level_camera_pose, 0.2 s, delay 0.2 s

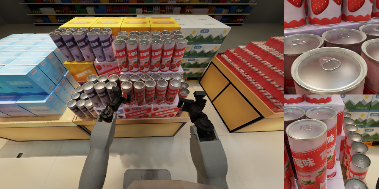R 276 446 348, 10 21 97, 100 0 -10, 89. L -119 491 445, 34 3 94, 94 0 -34, 89. Base. Camera 697, 0 77 63, 100 0 0
R569612337510521597600500490089 L470623361534503594594500466089 B500500500

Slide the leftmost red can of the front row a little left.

L471624365534501594594500466059
